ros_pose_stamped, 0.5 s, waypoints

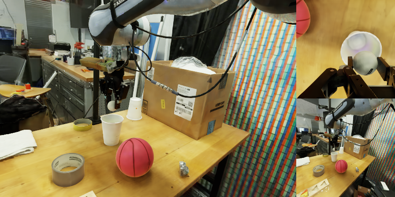R 673 16 167, -1 0 -100, 98 20 -1, 40. Camera 122 364 407, 69 -66 -30, -67 -74 10
pose: {position: {x: 0.6731, y: 0.0158, z: 0.1666}, orientation: {x: -0.631, y: -0.776, z: 0.003, w: 0.002}}
gripper: {position: 0.0398}

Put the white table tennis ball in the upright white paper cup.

pose: {position: {x: 0.6752, y: 0.0151, z: 0.1140}, orientation: {x: -0.628, y: -0.778, z: 0.003, w: 0.001}}
gripper: {position: 0.0391}
